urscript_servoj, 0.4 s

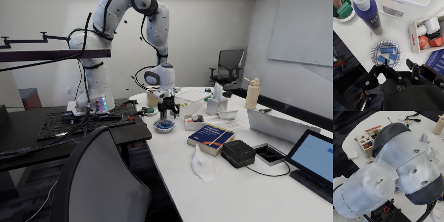R joints -35 38 25 -149 33 191 80, 395 -61 99, 12 15 -98, 77 -64 0, 71. Camera -42 -1002 580, 37 84 -39, 92 -40 0
servoj([-0.6196, 0.6670, 0.4386, -2.6077, 0.5768, 3.3402, 1.3943])
rq_move(50)

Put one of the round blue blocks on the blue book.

servoj([-0.7279, 0.7409, 0.5678, -2.6858, 0.5325, 3.4963, 1.3721])
rq_move(52)
